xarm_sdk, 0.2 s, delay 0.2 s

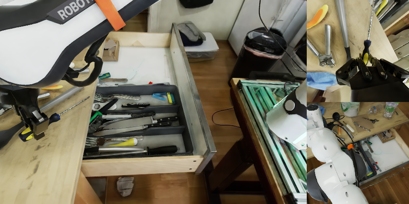R 772 129 261, 11 15 -98, -79 61 0, 29. Camera 501 367 666, -4 -65 -76, -100 -1 6
arm.set_servo_cartesian([771.7, 128.8, 260.9, 179.8, 11.0, -127.5])
arm.set_gripper_position(293)

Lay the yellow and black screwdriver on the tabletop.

arm.set_servo_cartesian([781.9, 141.0, 242.1, 179.8, 11.9, -127.2])
arm.set_gripper_position(0)
